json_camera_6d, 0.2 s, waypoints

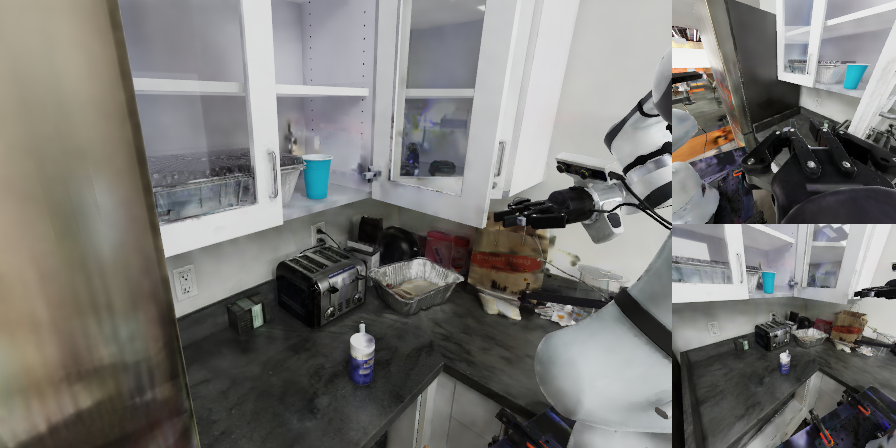R 352 -11 703, -98 19 -2, -8 -34 94, 31. Camera 738, 0 -94 -34
{"arm": {"position": [0.352, -0.011, 0.703], "rotation": [-0.171, -0.923, -0.346, -0.084, -0.336, 0.938], "gripper": 0.031}}

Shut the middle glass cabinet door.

{"arm": {"position": [0.394, -0.031, 0.715], "rotation": [-0.212, -0.906, -0.365, -0.168, -0.334, 0.927], "gripper": 0.031}}
